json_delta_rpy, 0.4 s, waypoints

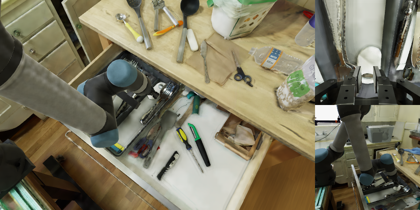R 549 -151 -115, 43 1 -91, -2 100 0, 19. Camera 232 -451 612, 35 29 -89, 64 -76 1

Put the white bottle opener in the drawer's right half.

{"arm": {"position": {"x": 31.0, "y": 3.9, "z": -42.6}, "rotation": {"roll": 0.0, "pitch": 0.1, "yaw": 0.0}, "grip": 0.00}}
